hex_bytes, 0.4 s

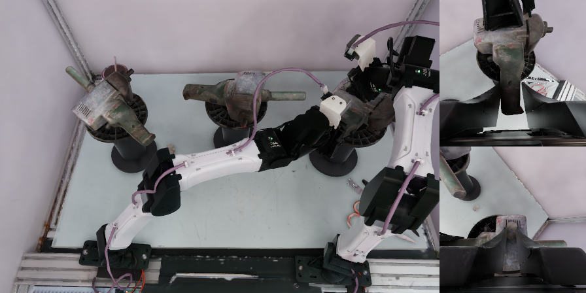R 329 665 591, -44 57 69, 69 -28 67, 24. L 271 720 473, 76 31 57, 63 -13 -76, 47. Camera 967, -3 85 52, 100 4 0

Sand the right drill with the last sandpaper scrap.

7C17F275D7DD87C844FFF800800800800800800FDB
